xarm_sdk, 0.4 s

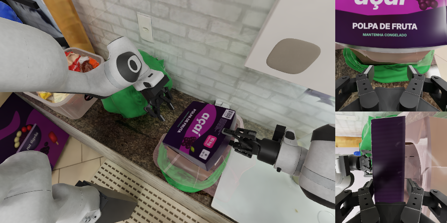R 459 -95 259, 7 93 -36, -3 -36 -93, 55. L 463 159 217, -6 -61 -79, -100 9 1, 59. Camera 158 -13 793, 46 25 -85, 49 -87 1
right.set_servo_cartesian([458.6, -95.4, 259.3, -111.0, 0.5, -4.2])
right.set_gripper_position(552)
left.set_servo_cartesian([463.0, 158.7, 216.7, 179.5, -37.6, -94.8])
left.set_gripper_position(594)

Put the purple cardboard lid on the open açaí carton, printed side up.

right.set_servo_cartesian([459.7, -95.4, 255.2, -110.8, 0.4, -4.3])
right.set_gripper_position(154)
left.set_servo_cartesian([463.8, 152.1, 209.2, 179.7, -37.8, -94.8])
left.set_gripper_position(597)
